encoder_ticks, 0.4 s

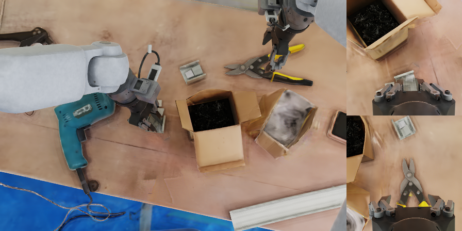R joints -129 -62 50 65 64 -4 -55, 567 -319 81, 1 12 -99, 100 -10 0, 82. L joints -37 -72 103 -85 -49 10 40, 424 -22 16, -17 -30 -94, -88 48 0, 26. Camera 117 -39 992, 32 -3 -95, -8 -100 0
585,1348,2622,2793,2780,1997,1417,82,1624,1233,3221,1079,1495,2158,2507,26

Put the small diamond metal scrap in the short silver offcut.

585,1348,2622,2793,2780,1997,1417,82,1642,1241,3201,1082,1514,2170,2513,26
